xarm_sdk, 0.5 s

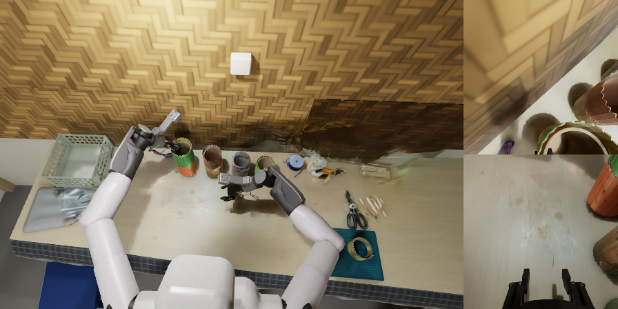R 462 -14 133, 1 66 -75, 100 -1 0, 45. L 664 217 218, 39 -32 -86, -65 -76 0, 8. Camera 52 -47 1259, 48 0 -88, 3 -100 2
right.set_servo_cartesian([462.4, -13.7, 132.5, 179.8, -41.4, 89.4])
right.set_gripper_position(542)
left.set_servo_cartesian([663.7, 217.2, 218.4, -179.7, -30.3, -40.5])
left.set_gripper_position(95)

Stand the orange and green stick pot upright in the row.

right.set_servo_cartesian([462.6, -13.5, 132.7, 179.7, -41.5, 89.4])
right.set_gripper_position(556)
left.set_servo_cartesian([663.7, 217.1, 217.9, -179.4, -30.5, -40.7])
left.set_gripper_position(308)
